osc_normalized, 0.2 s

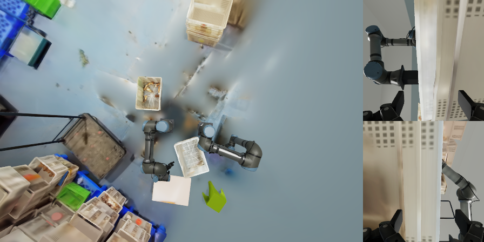R -322 -334 220, -39 92 0, 0 0 100, 88. L -523 118 220, 62 -78 0, 0 0 -100, 88. Camera 85 6 1641, -1 4 -100, 9 -100 -4

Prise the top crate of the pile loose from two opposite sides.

[-0.028, 0.048, 0.008, 0.000, 0.000, 0.000, -0.08, 0.019, -0.047, -0.002, 0.000, 0.000, 0.000, -0.08]
